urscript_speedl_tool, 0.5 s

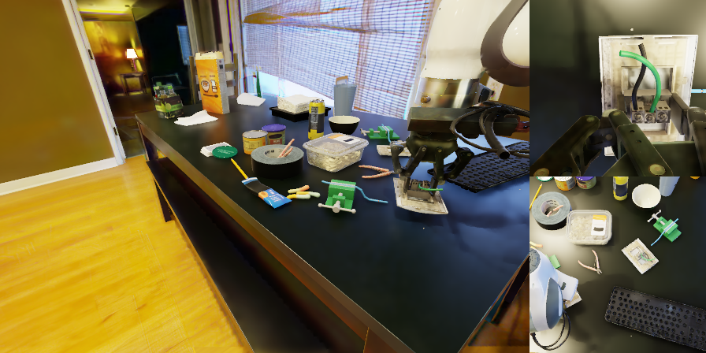R 306 275 461, -2 100 -1, -93 -1 36, 43. Camera 327, -2 45 89, 100 5 0

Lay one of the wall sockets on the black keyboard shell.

speedl(in_tool([-0.199, -0.149, -0.041, -0.01, 0.00, -0.93]), a=5)
rq_move(244)
